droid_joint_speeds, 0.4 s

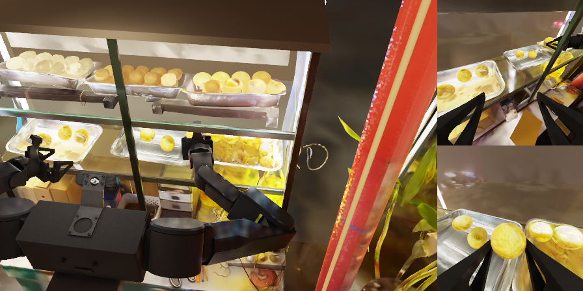R joints -47 38 57 -109 -52 -40 30, 550 -133 77, 91 31 -28, 31 -95 -5, 53. L joints 59 -89 -77 138 81 21 -8, 355 259 123, 82 -46 -35, -49 -87 0, 89. Camera -482 -360 1036, 72 10 -69, 13 -99 0

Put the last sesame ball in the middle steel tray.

[-0.60, -0.42, 0.80, -0.05, 0.57, -1.37, 1.34, 0.48, 0.00, 0.00, 0.00, 0.00, 0.00, 0.00, 0.00, 0.10]
